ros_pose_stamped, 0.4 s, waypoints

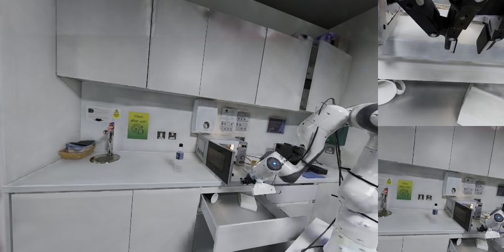R 450 119 24, 60 -34 -72, -38 -92 11, 34. Camera -28 909 466, 86 -50 -10, -49 -86 11
pose: {position: {x: 0.4504, y: 0.1192, z: 0.0242}, orientation: {x: 0.914, y: -0.162, z: 0.351, w: 0.123}}
gripper: {position: 0.0341}

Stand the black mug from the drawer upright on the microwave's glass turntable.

pose: {position: {x: 0.4727, y: 0.1615, z: -0.0204}, orientation: {x: 0.906, y: -0.141, z: 0.387, w: 0.095}}
gripper: {position: 0.0338}
